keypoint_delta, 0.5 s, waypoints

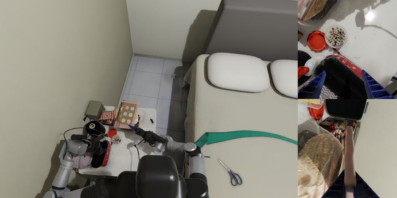R -175 1184 366, -89 13 44, -22 -96 -15, 12. L -356 1150 211, 35 91 22, 53 0 -85, 69. Camera 1328, -2 89 46, 100 2 0

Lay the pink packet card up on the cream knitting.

R500513502498492497504515502 L500500500497500504502500497
